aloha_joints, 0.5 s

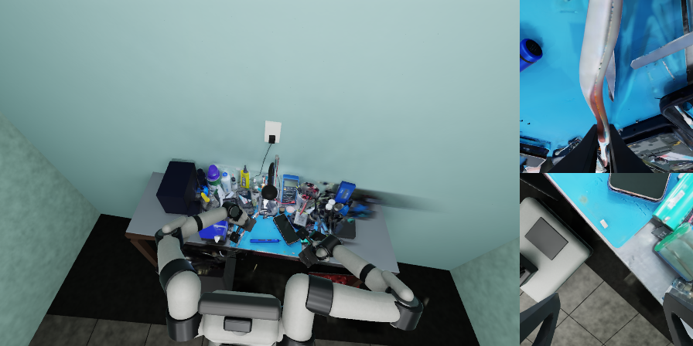R joints -45 88 -63 -132 55 48 -9, 318 -256 119, 18 18 -97, 70 -72 0, 84. L joints -54 27 -69 -84 -88 -48 -32, 472 39 52, 28 -14 -95, 45 89 1, 9. Camera -100 -36 1203, 63 2 -78, 7 -100 3
[-0.941, 0.478, -1.199, -1.467, -1.544, -0.833, -0.555, 0.10, -0.783, 1.532, -1.108, -2.296, 0.960, 0.838, -0.159, 0.93]

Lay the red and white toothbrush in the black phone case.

[-0.948, 0.447, -1.102, -1.337, -1.270, -0.736, -0.903, 0.00, -0.783, 1.532, -1.108, -2.296, 0.960, 0.838, -0.159, 0.93]
